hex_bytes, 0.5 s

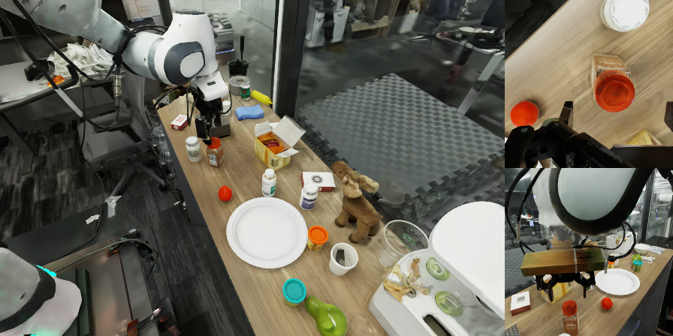R -121 512 637, 3 100 0, 24 -1 97, 83. Camera 644, 0 72 69, 100 0 0

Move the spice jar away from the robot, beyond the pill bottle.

7EE7F982380F80E805000
